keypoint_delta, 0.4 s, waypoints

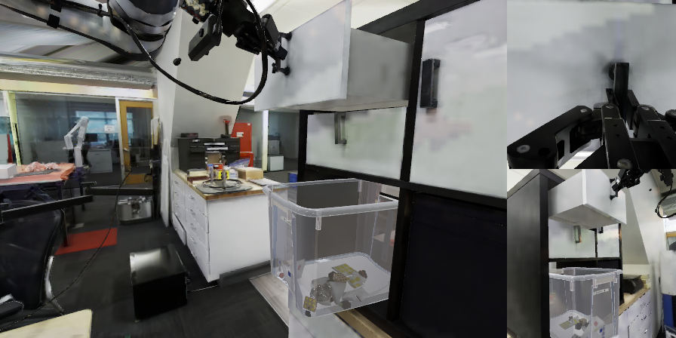R 57 -173 581, 79 42 44, -48 -2 88, 14. Camera 504, 0 15 99, 100 -1 0

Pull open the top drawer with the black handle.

R496497500493503507507504483
